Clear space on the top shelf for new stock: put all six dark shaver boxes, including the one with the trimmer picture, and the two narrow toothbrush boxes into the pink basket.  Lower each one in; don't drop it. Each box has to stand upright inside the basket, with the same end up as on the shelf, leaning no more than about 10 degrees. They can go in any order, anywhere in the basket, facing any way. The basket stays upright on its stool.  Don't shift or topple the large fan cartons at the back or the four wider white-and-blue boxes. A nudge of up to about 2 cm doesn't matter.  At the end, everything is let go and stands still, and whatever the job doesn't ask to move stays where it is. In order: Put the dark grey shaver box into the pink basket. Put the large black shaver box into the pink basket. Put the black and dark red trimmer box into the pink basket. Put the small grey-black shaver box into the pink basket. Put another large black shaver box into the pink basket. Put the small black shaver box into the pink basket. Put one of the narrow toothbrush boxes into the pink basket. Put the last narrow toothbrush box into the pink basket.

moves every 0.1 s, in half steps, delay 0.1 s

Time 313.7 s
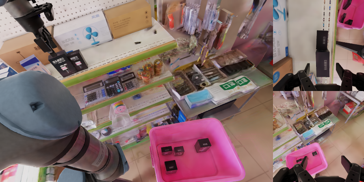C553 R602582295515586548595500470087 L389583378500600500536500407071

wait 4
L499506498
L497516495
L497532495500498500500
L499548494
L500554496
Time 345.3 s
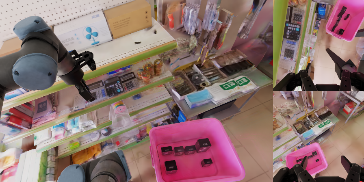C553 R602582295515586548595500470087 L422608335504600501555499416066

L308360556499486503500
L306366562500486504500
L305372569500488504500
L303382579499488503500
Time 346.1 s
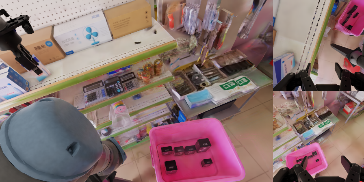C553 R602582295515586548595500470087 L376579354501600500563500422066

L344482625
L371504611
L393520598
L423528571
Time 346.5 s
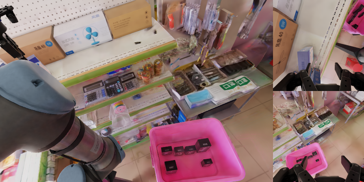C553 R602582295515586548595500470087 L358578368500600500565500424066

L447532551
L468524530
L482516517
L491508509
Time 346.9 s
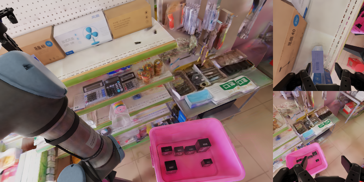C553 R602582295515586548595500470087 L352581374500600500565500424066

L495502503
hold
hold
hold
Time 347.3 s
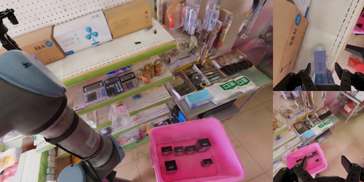C553 R602582295515586548595500470087 L351582375500600500565500424066

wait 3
L503504505
L501510513
L502528514500498500500
L501546517500496500500
L501558513
L500562509
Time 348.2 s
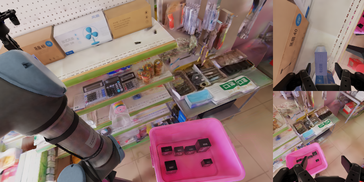C553 R602582295515586548595500470087 L351585376500600500565500424066

L500554504
L501544502
L501530502500498500460
L501520502500498500460
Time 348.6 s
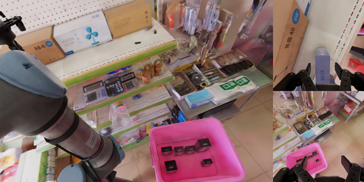C553 R602582295515586548595500470087 L351591377500600500566500425066

L501512502500500500460
L501506502
L501504502500500500460
L501502502500500500463
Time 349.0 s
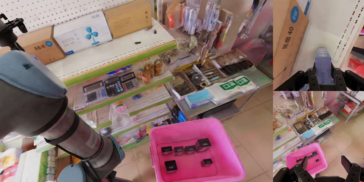C553 R602582295515586548595500470087 L351592377500600500566500425029

L501504502500500500471
L501504502500500500471
L501502502500500500471
L500502500
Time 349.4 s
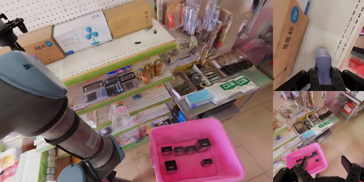C553 R602582295515586548595500470087 L351592377500600500566500425029

L500502500
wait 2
L500494500
L500484500
L500464500
L501446502
L501440502
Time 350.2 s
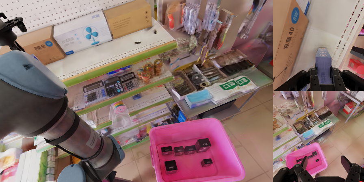C553 R602582295515586548595500470087 L351590377500600500566500425029

L501442502
L500458500
L500472500
L500484500
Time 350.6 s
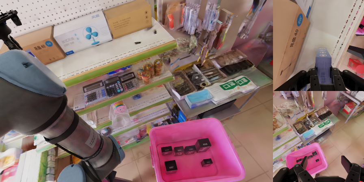C553 R602582295515586548595500470087 L351583377500600500566500425029

L500492500
L500496500
hold
hold
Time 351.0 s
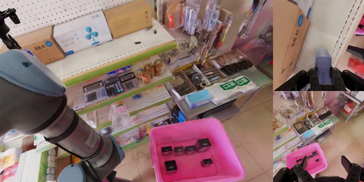C553 R602582295515586548595500470087 L351582377500600500566500425029

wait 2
L509500491
L518500481
L541498456
L562496434
L590494405
L614494381
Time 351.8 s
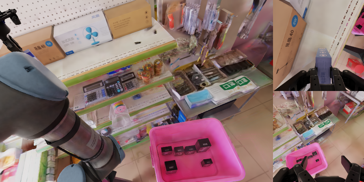C553 R602582295515586548595500470087 L356582371500600500566500425029

L644500358
L665508344500504500490
L684528341500506500490
L697546344500508500490
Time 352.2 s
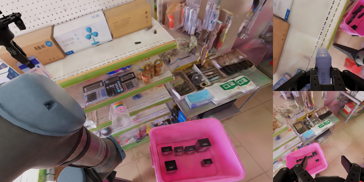C553 R602582295515586548595500470087 L374582354500600500566500425029

L703572359500512500490
L709590370500514500490
L710610387500516500490
L709622398500518500490
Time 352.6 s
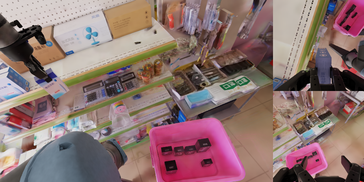C553 R602582295515586548595500470087 L398590338500600500562500422029

L706636413500518500490
L704644422500520500490
L704652431500522500490
L702658437500522500490
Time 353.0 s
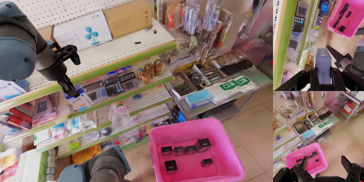C553 R602582295515586548595500470087 L423606328500600500556500417029

L704660440500524500490
L702662441500524500490
L702662441500524500490
L702662441500524500490
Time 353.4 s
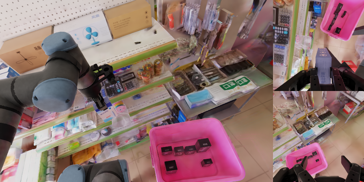C553 R602582295515586548595500470087 L448625322500600500548500412029

L704662440500524500490
L704662440500526500490
L704662440500526500490
L703662439500526500490
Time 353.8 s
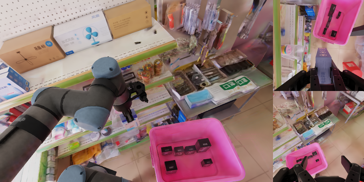C553 R602582295515586548595500470087 L472644316500600500538500408029

L703664439500524500490
L703664439500524500490
L703664439500522500490
L703664439500522500490
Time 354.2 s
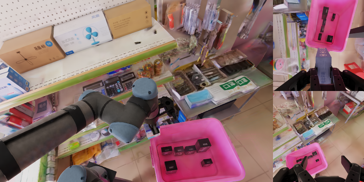C553 R602582295515586548595500470087 L496664309500600499529499404029

L702664441502522499490
L700668442502520499490
L692674444502520499490
L687682446502518499490
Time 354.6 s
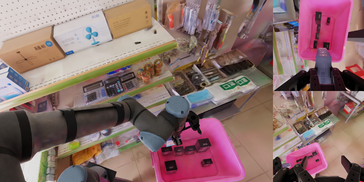C553 R602582295515586548595500470087 L521683303500600499520499402029

L677692449500516500490
L670700452500516500490
L653712455500512500490
L642720458500510500490
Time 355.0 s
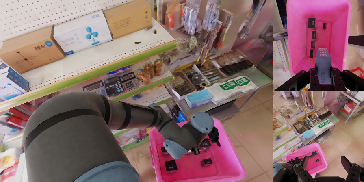C553 R602582295515586548595500470087 L542706297500600500514500401029

L625730461500506500490
L610738466
L590746471
L575752476
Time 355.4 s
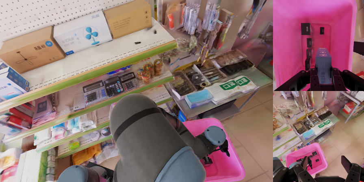C553 R602582295515586548595500470087 L557733293500600499511500401029

L555756481
L540756486
L522746490
L512736492
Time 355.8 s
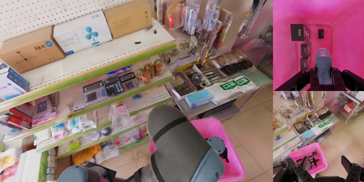C553 R602582295515586548595500470087 L564763291500600499511499401029

L505714496
L500696496
L498672496
L498652496
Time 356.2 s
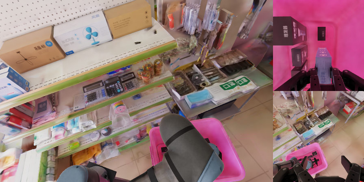C553 R602582295515586548595500470087 L565789291500600499511499401029

L499628498
L499608498
L499582498
L499562498
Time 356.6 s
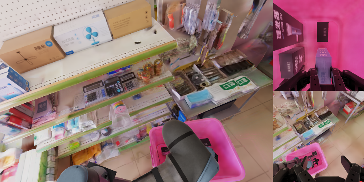C553 R602582295515586548595500470087 L564804291500600499511500401029

L499542498
L499528498
L499518498
L500512500
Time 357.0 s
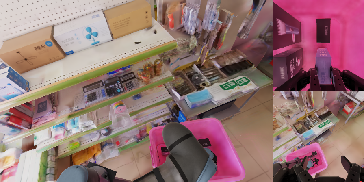C553 R602582295515586548595500470087 L564809291500600499511499401029

L500508500500500500521
L500506500500500500521
L500504500500500500521
L499502498500500500521
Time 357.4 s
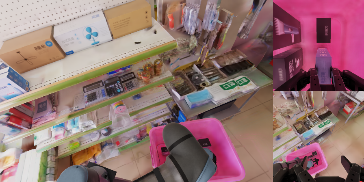C553 R602582295515586548595500470087 L565810291500600499511500401035

L497502499500500500515
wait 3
L499486498
L500472500
L502440499
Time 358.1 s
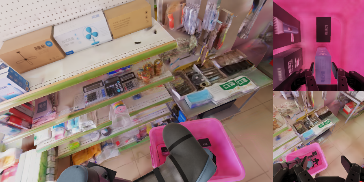C553 R602582295515586548595500470087 L564810290499600499511499401050

L505408502
L505366502
L504334503
L497302504
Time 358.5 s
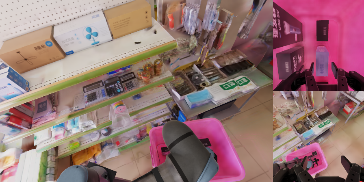C553 R602582295515586548595500470087 L564798291500600499511499401050

L491280504
L474268506
L460262510
L442264512
